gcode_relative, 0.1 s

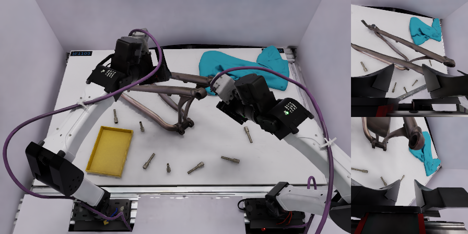R 268 -162 274, 70 25 -67, 66 -57 49, 43. L 379 97 295, 73 -37 -58, -17 -91 38, 86. Camera -176 24 953, 51 1 -86, 0 -100 -2

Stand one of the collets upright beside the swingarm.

T1 G91 G1 X-8.3 Y9.4 Z-4.6 A-3.0 B0.6 C2.7 S42.4
